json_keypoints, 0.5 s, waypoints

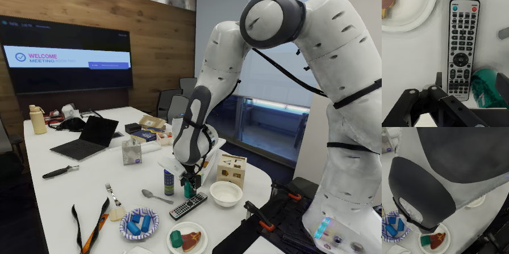R 481 134 112, 0 -10 -99, 100 4 0, 70. Camera -35 584 637, 71 -63 -33, -66 -75 2
{"arm": {"points": [480.8, 146.2, 231.5, 435.9, 132.2, 112.2, 526.0, 135.7, 111.9]}}

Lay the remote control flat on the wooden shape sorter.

{"arm": {"points": [482.5, 137.0, 147.3, 437.5, 122.7, 28.2, 527.2, 126.3, 27.8]}}
